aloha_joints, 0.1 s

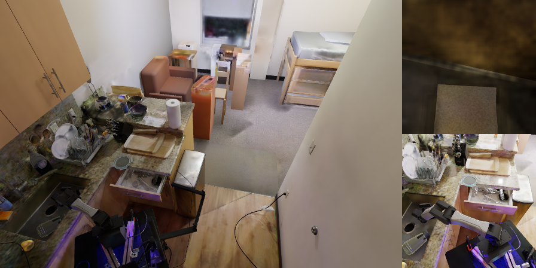R joints 40 180 133 -17 52 48, 498 272 -134, 71 -43 -55, -43 -89 15, 74. Camera -786 -352 1499, 67 -29 -68, -40 -92 0
[0.702, 3.145, 2.317, -0.295, 0.909, 0.846, 1.00]

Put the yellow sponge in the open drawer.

[0.705, 3.158, 2.329, -0.310, 0.898, 0.829, 1.00]
